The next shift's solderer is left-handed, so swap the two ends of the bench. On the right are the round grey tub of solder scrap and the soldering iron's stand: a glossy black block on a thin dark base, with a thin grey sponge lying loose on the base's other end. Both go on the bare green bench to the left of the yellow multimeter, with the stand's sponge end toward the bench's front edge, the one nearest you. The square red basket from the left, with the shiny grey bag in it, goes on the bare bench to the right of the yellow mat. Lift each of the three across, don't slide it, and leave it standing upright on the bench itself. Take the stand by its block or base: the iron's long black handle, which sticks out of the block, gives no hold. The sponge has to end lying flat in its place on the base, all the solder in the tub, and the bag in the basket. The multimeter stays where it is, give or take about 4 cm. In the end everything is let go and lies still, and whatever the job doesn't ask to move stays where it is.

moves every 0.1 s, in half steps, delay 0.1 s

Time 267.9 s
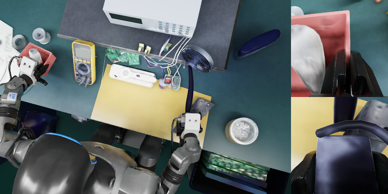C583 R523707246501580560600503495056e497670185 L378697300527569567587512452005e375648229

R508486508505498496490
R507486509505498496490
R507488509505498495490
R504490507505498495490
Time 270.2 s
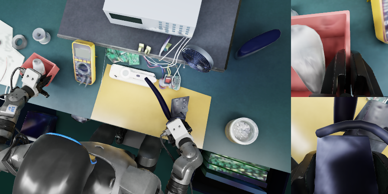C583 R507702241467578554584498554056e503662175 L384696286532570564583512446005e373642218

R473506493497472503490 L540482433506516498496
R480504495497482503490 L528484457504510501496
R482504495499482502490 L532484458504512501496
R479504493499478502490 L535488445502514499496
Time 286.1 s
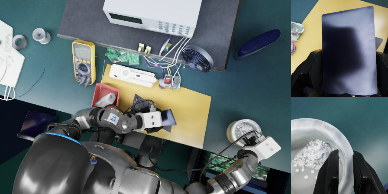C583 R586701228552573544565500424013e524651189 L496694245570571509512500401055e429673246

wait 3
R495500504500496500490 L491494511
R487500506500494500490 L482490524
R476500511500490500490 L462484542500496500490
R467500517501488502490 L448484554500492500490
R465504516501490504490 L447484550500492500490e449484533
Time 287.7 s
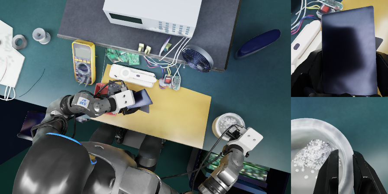C583 R569699238541572556581499441013e520652182 L469690266565573522531501405055e404667252

R459508516499488504490 L454490529498484494490
R452508515499486502490 L441492533501480496490
R446506521499484502490 L418496541502476501490
R458508514499488504490 L446490536506482498490
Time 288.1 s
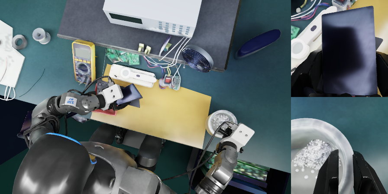C583 R563698241537572558585499448013e519652181 L460690268564573525539498408055e395664249

R458508514499488504490 L444486532505480496490
R454508515499486504490 L434490531505478496490
R443508520499484504490 L412494535505474503490
R458508514499488504490 L441488533508480500490
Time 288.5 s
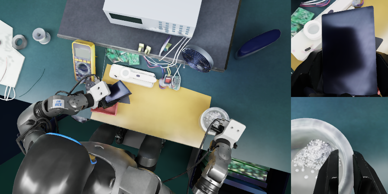C583 R556698244531572562590499456013e518652180 L449690270561573531549497413055e386659242

R458510512499488504490 L443484528508482498490
R456510512499486502490 L430488525508478498490
R447508517499484502490 L408492527507474504490
R461508511499488502490 L438484530511482501490
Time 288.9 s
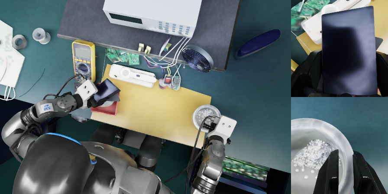C583 R549698248525572565593500464013e518652180 L438691271557574537559495420055e378653233

R463508508499488502490 L443478532513484501490
R460510511499486502490 L429484528511480501490
R452508515498482501490e492514502 L405494524508474506490e478452442
R465508510498488501490 L431488529512482505490e486462464
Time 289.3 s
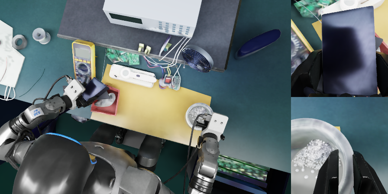C583 R542698250519572566596500472013e518653180 L427691271553573543568493427055e374648224

R465506510498488501490 L435482536514482505490
R461508511498486501490 L427486535511480503490
R452508515499482502490 L404496528506474507490
R465506510499486502490 L428494526507482509490
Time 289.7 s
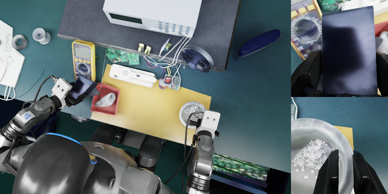C583 R536698253514572568598500480013e518654180 L416690274547572551577495436055e373644217

R465506510499486502490 L431492527507480509490
R463506510498484501490 L423496528506476507490
R456508514498480501490 L402502529504470507490
R469508508498486501490 L428498524504480507490
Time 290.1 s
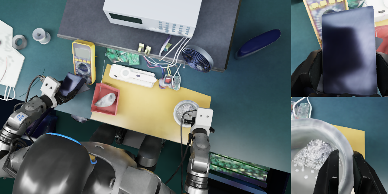C583 R531698255507573568599500490013e518654181 L405690277539571558585496448055e374644213

R467508507500486500490 L430498525502480508490
R461506511500482500490 L423500528502474508490
R456504514501480502490 L413502530502470508490
R452506515501478502490 L412502535502466506490
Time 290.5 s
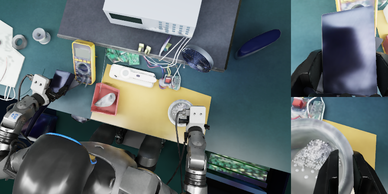C583 R525699256500573568600500499013e519654182 L395691280531571563591497459055e374645212

R448506514501476502490 L411504537502464506490
R456506512500480500490 L423502529502468506490
R452506513500478500490 L422510526498466507490
R444506515500476500490 L417514531498462507490
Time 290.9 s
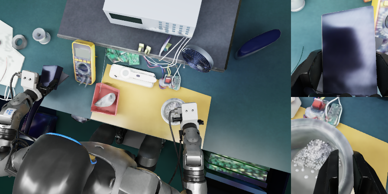C583 R517699259491573568599500513013e520654185 L383693286517571569598497480055e374648214

R455506510498482501490 L433508527498470507490
R453508509499480502490 L432510525498468507490
R446510509498476501490 L429514530498464507490
R433508514498470501490 L420514541500456506490
